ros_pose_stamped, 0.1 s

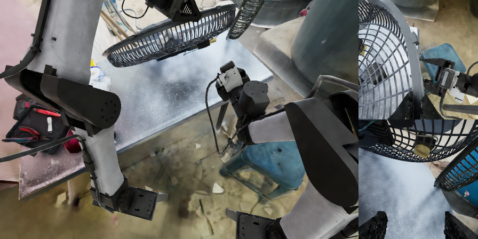R 467 -44 125, 92 38 -7, 37 -81 46, 53. L 447 61 327, 32 -68 -66, -78 -59 23, 8. Camera 57 -2 557, 42 18 -89, 20 -97 -10
right_pose: {position: {x: 0.4674, y: -0.0437, z: 0.1248}, orientation: {x: 0.664, y: 0.309, z: 0.681, w: 0.030}}
right_gripper: {position: 0.0526}
left_pose: {position: {x: 0.4471, y: 0.0615, z: 0.3274}, orientation: {x: 0.836, y: -0.364, z: 0.308, w: 0.270}}
left_gripper: {position: 0.0081}

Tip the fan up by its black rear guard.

right_pose: {position: {x: 0.4781, y: -0.0373, z: 0.1265}, orientation: {x: 0.651, y: 0.302, z: 0.695, w: 0.036}}
right_gripper: {position: 0.0519}
left_pose: {position: {x: 0.4549, y: 0.0573, z: 0.3349}, orientation: {x: 0.824, y: -0.370, z: 0.329, w: 0.276}}
left_gripper: {position: 0.0000}
